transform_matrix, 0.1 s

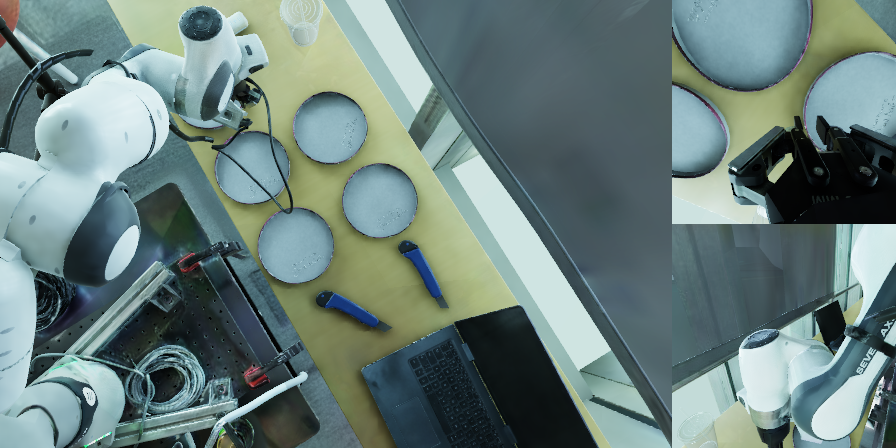R 525 428 52, 0 0 -100, -62 78 0, 26. Camera 500 -61 1185, 7 12 -99, 87 -49 0
matrix: -0.785 -0.620 -0.005 0.525 -0.620 0.785 -0.001 0.428 0.004 0.003 -1.000 0.052; gripper: 0.026

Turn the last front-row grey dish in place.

matrix: -0.786 -0.619 -0.005 0.525 -0.619 0.786 0.001 0.428 0.004 0.004 -1.000 0.047
